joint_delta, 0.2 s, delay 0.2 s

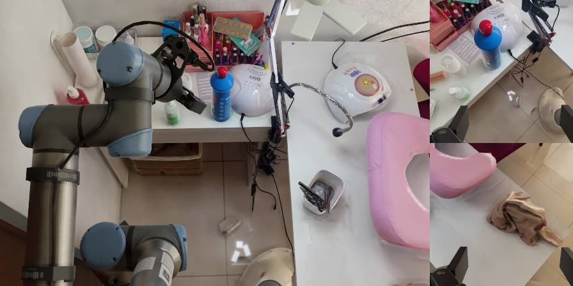R joints -72 -55 -111 -77 81 16, 379 -368 418, 47 -2 -88, -2 -100 1, 88. L joints -43 -54 -113 -82 72 38, 375 387 398, 46 3 -89, 7 -100 1, 88. Camera 67 -23 1240, 29 30 -91, 72 -70 0

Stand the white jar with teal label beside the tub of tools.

L564427478625560366500
